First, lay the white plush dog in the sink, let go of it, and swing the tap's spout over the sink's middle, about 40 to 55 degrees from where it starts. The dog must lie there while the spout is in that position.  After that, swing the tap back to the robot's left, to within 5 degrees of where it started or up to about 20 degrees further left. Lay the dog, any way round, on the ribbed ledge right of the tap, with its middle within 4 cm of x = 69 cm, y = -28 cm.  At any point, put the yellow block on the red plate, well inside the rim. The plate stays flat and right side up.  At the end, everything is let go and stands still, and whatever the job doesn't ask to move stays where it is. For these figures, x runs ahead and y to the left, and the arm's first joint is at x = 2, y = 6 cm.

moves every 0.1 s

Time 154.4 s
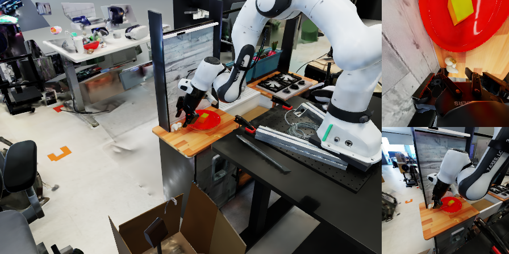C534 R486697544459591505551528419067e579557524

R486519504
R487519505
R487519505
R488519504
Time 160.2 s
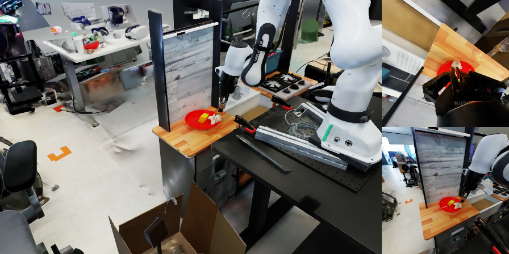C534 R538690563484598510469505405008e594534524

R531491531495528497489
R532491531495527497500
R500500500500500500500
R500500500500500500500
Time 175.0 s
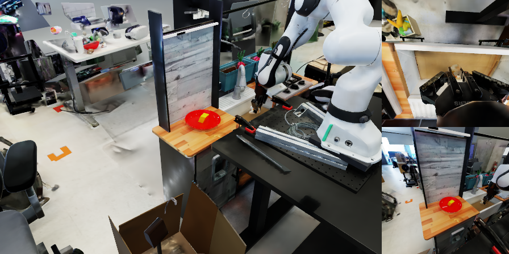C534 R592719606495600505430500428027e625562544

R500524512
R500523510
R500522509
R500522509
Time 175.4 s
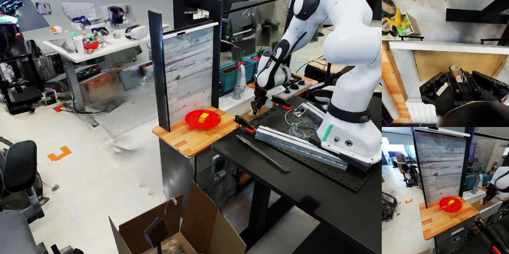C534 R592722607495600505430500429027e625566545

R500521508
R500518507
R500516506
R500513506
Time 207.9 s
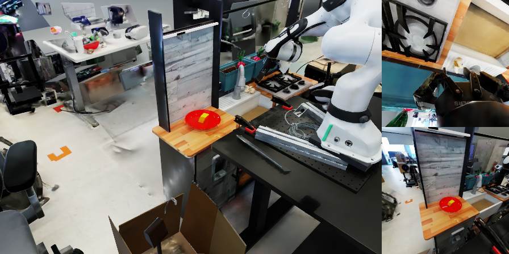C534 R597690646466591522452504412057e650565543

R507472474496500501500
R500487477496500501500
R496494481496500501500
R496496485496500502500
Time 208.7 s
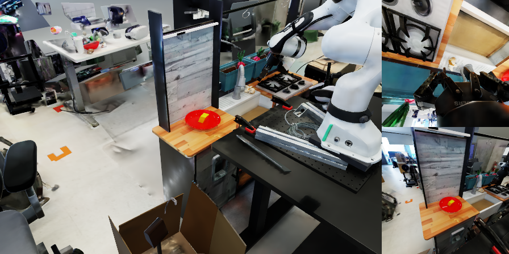C534 R599684639464591520453500412057e655557540

R500498498
hold
hold
R499501501
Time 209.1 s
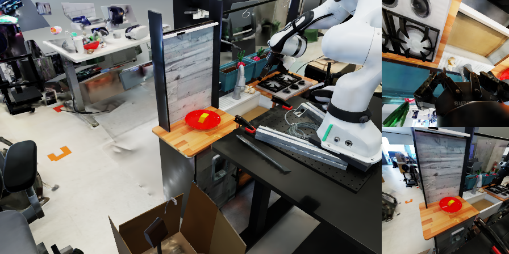C534 R599683639464592519452500412057e655556540

R500501502
R500501502
R500501502
R500501502
R500501502
R500501502
R500501502
R500501502
R500501502
R500501502
R500501502
R500501502
R500501502
R499502501
R499502501
R499502500
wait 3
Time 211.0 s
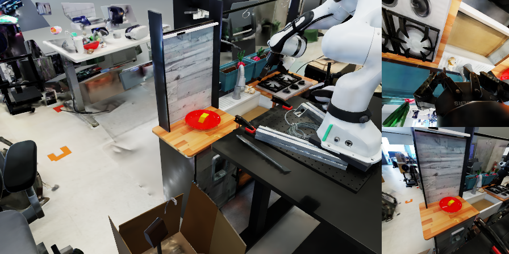C534 R599683639464591519452499412057e655557540

hold
hold
hold
hold
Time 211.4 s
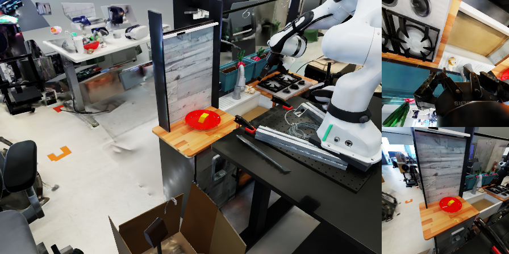C534 R599683639464591519452500412057e655557540

hold
hold
hold
hold
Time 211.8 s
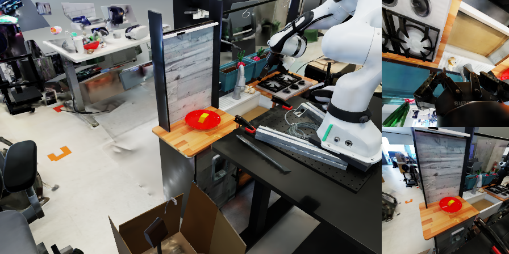C534 R599683639464591519452500412057e655557540

hold
hold
hold
hold
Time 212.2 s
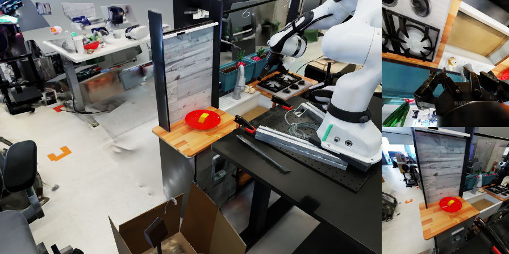C534 R599683639464591519452500412057e655557540

done
